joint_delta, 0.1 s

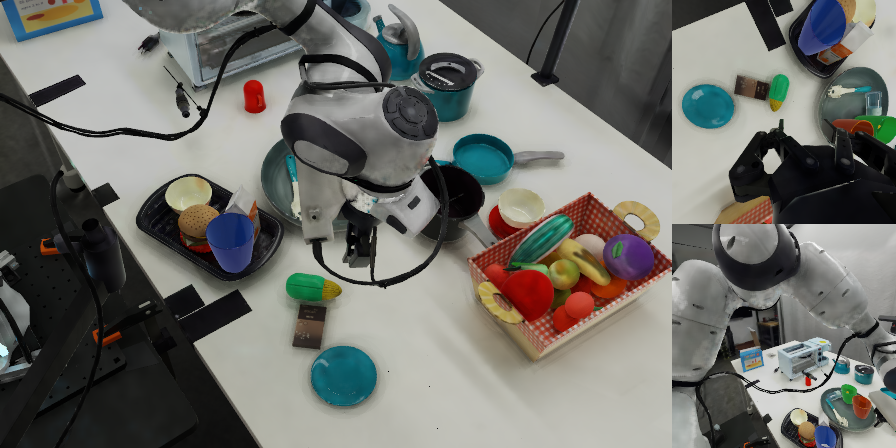R joints 4 30 -34 -115 38 124 -26, 510 -215 112, -3 30 -95, 48 84 25, 68. Camera 102 -756 982, 37 51 -78, 81 -58 0

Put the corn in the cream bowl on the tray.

R538519467501443491612501
